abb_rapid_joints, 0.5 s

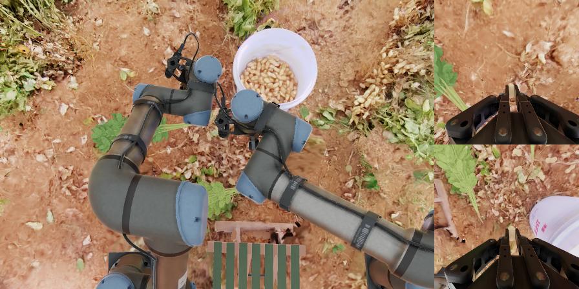R joints -32 -119 -85 -77 88 -30, 447 20 250, -6 -18 -98, 100 -5 -5, 14. L joints -101 -129 -96 -38 109 -74, 659 249 131, 19 29 -94, 90 -44 4, 12. Camera 270 158 1304, 14 -2 -99, -3 -100 1
T_ROB_R: MoveAbsJ [-31.8,-118.8,-84.7,-77.1,87.5,-29.8], vmax, fine, tool0;
T_ROB_R: g_MoveTo 14.1;
T_ROB_L: MoveAbsJ [-100.7,-129.0,-95.6,-37.6,108.8,-74.5], vmax, fine, tool0;
T_ROB_L: g_MoveTo 12.5;

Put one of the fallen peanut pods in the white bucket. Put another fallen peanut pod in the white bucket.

T_ROB_R: MoveAbsJ [-42.2,-117.9,-72.3,-83.4,88.8,-40.4], vmax, fine, tool0;
T_ROB_R: g_MoveTo 13.9;
T_ROB_L: g_MoveTo 12.7;
